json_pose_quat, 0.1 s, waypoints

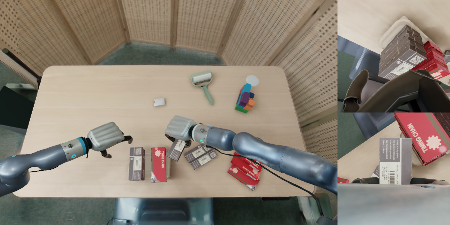R 368 -67 190, -47 -3 -88, 43 87 -25, 46, tips -19 94 119, -37 131 137, -41 83 88, -49 72 69, -62 80 53. L 340 164 201, -38 -30 -87, 62 -79 0, 75, tips 17 77 131, 31 139 140, 31 77 82, 45 70 68, 61 81 61. Camera 223 -27 897, 36 1 -93, 2 -100 0
{"right": {"position": [0.368, -0.067, 0.190], "rotation": [0.229, -0.247, -0.939, 0.074], "gripper": 0.046, "thumb": [-0.019, 0.094, 0.119], "index": [-0.037, 0.131, 0.137], "middle": [-0.041, 0.083, 0.088], "ring": [-0.049, 0.072, 0.069], "little": [-0.062, 0.080, 0.053]}, "left": {"position": [0.340, 0.164, 0.201], "rotation": [0.081, 0.914, 0.317, -0.238], "gripper": 0.075, "thumb": [0.017, 0.077, 0.131], "index": [0.031, 0.139, 0.140], "middle": [0.031, 0.077, 0.082], "ring": [0.045, 0.070, 0.068], "little": [0.061, 0.081, 0.061]}}

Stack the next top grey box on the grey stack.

{"right": {"position": [0.354, -0.033, 0.201], "rotation": [0.218, -0.185, -0.956, 0.066], "gripper": 0.028, "thumb": [-0.019, 0.093, 0.120], "ring": [-0.049, 0.072, 0.068]}, "left": {"position": [0.350, 0.199, 0.205], "rotation": [0.097, 0.888, 0.387, -0.229], "gripper": 0.082, "thumb": [0.017, 0.078, 0.130]}}
